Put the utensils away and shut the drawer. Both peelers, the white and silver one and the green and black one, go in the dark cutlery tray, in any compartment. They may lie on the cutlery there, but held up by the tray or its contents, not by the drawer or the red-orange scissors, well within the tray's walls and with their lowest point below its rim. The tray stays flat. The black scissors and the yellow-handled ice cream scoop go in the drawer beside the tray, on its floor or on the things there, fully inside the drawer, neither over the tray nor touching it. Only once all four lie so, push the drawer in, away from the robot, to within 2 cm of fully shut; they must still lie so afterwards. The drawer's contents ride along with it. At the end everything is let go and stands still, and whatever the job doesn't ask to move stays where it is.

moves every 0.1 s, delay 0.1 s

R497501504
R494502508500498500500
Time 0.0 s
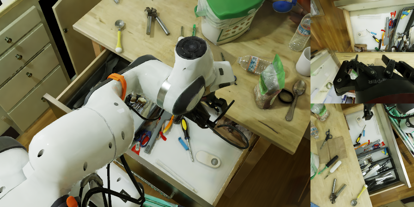C559 R538715375524596513423511563088e443627281

R486505521499496501500
R478507532498494502500
R468511547497492503492
R462513558497491503492
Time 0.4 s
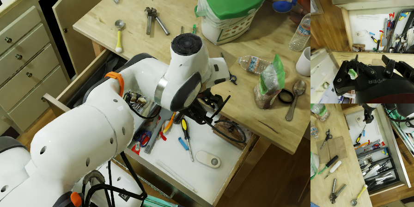C559 R533717381522597512419511558086e446626283

R459513566497490503490
R459513570497489504500
R459514571496489504491
R460514572496489505500
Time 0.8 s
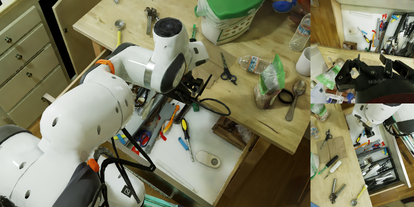C559 R519721399518598512412511547075e452622291

R460515573496489505493
R460515574496490505500
R459516574496490504493
R459516574496490504495
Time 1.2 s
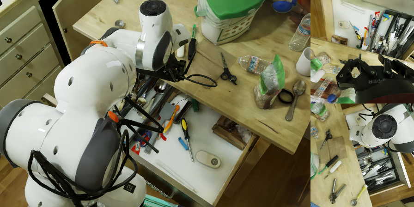C559 R505726417513599510406509534066e459620306

R458516575496489505493
R457516575496489505500
R457516575495489505493
R457516574495489505495
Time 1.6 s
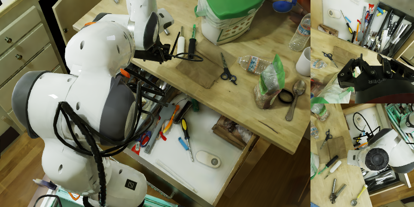C559 R492730437510599508403508522058e463620323

R457516573494488505492
R456515573494488505500
R456515573494487505489
R456515573494487506492
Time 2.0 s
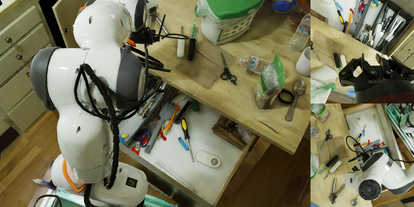C559 R480735454506600506401506512048e466624340

R459515569494487505495
R463515566495488505500
R468515559496491504500
R472514553497494503500
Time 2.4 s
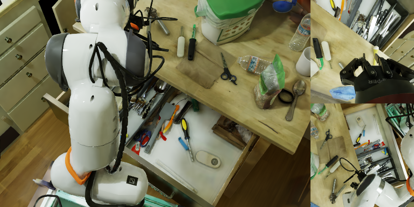C559 R467739471502600502400502500042e467633357

R477513546497496502500
R480511541498498501500
R486507532
R490504525
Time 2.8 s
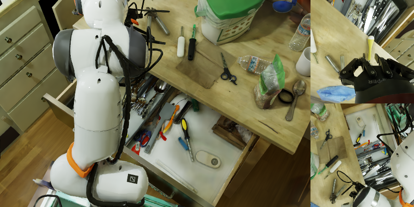C559 R459744483499600501400499496042e466641368

R496501516
R500498510
R502496506
R502496504
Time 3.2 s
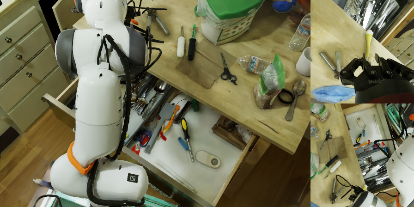C559 R457746487498600501400498495042e466645372

R502496503
R501497503
R501499502
hold
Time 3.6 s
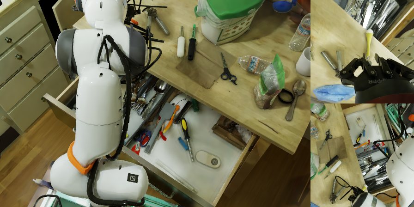C559 R457745488499600500400499496042e466646373

hold
hold
hold
hold
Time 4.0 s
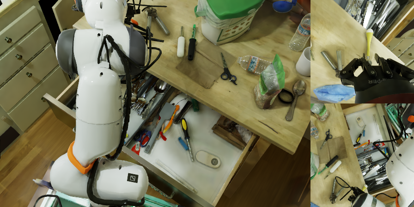C559 R457745488500600500400500496042e465647373

hold
R500503497
R500508495
R500517493
R501526491
R501532493
R501534496
R502528498
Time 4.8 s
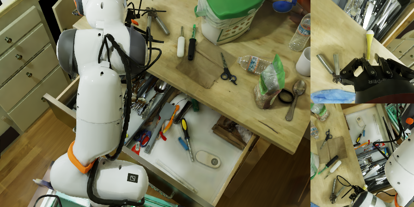C559 R457752487500600498400500496042e466648374

R503521499
R503512499
R504505499
R504502499
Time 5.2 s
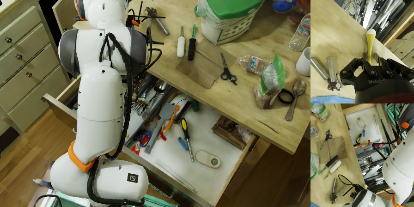C559 R456758487500600498400499496042e466650376

R504502498
R504502498
R504502497
R504502496501501499460
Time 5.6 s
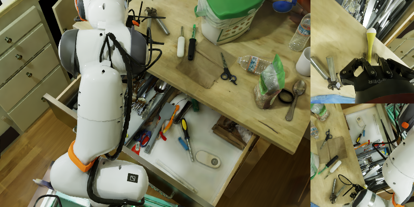C559 R457758487499600500400499496042e466650375

R503502495500501499460
R502502495500501499461
R499503495499500500470
R499503496499500500479
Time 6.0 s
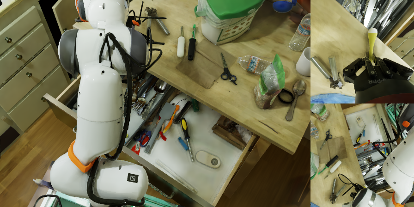C559 R458757487500600500400500497014e466649375

R499503496499500500486
R499503497499500500486
R500503497499500500486
R500503497
R500503497
R499503497
R499503497
R500497497
R500491497
R500478497
R500465497
R500462497
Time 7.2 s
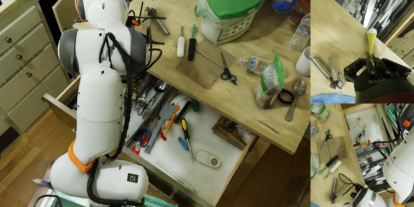C559 R458757487500600500400500497014e466648374

R499462498
R498471498
R497481499
R496488500
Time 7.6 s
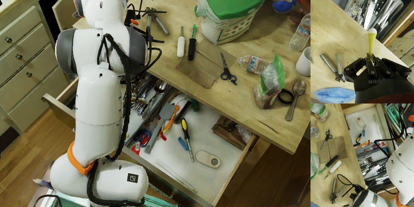C559 R458749486501600501400501497014e466645372

R496491500
R496491500
R496491500
R496490501
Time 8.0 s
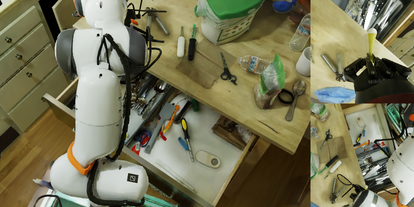C559 R458749486501600500400502497014e466645372

R496491502
R496494502
R496497501
R497500501
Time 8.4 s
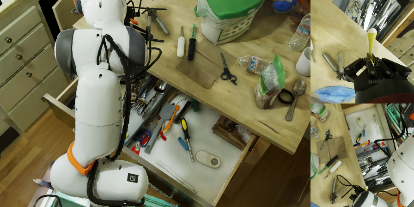C559 R458746486501600500400501497014e465645371

R499502500
hold
hold
hold
hold
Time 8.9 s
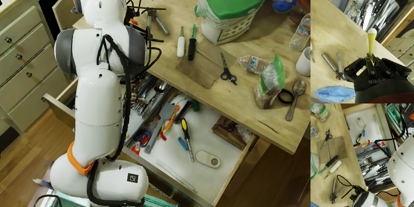C559 R457746486500600500400500497014e465645371

hold
hold
hold
hold
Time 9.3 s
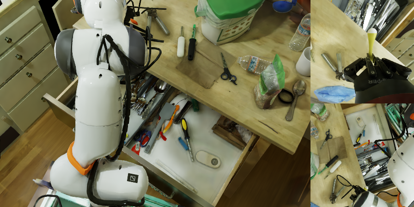C559 R457746486500600500400500497014e465645372

hold
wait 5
R503499497
R506499492501499500490
R513498478500497500490
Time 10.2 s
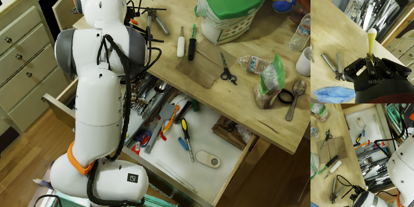C559 R458747486500600499400500497014e466645371

R519497464501496500490
R527494445501495500490
R533490431501493500490
R536488419501492500490
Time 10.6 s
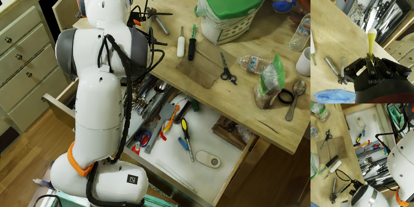C559 R465748477499600499400499492014e468639365

R536488414501492499490
R535488411502492499490
R534489411502492499490
R534490411502491499490
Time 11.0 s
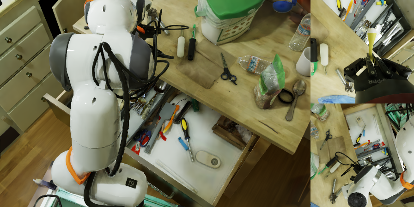C559 R476746459499600498401499485014e469630352

R534491412502491499490
R535491414503491499490
R535491416503492499490
R535491417503492498490
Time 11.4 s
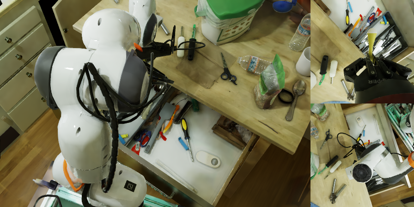C559 R487745436498600497403498476014e467623335

R534490418503491498490
R533491419503491498490
R533491420503491499490
R534494421503491499490
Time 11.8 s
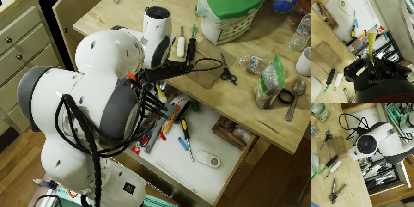C559 R499744413499600497405498468014e463619318

R535497422503491498490
R537505425503491498490
R539512427502490497490
R541523432502489496490
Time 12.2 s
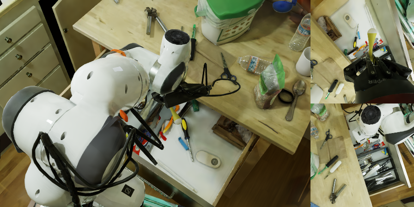C559 R511745391497600498408496461014e460619305

R542531436502489496490
R542541443501489496490
R541548449501490497490
R542554454500490497490
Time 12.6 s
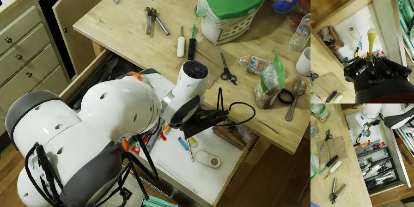C559 R525755371498600501413499451014e462620302

R543559457498489497490
R540563459497489498490
R536565461497489498490
R524567468497490498490
